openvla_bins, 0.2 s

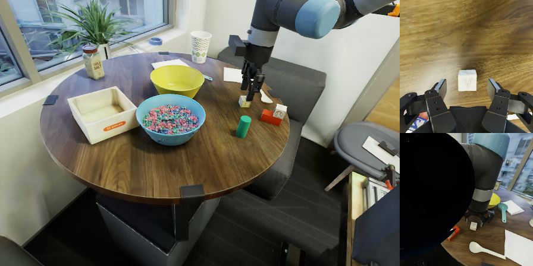R 151 -133 686, -9 75 66, -9 -67 74, 60. Camera 392, 10 -74 -66

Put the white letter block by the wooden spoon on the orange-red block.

128 130 130 128 128 128 181
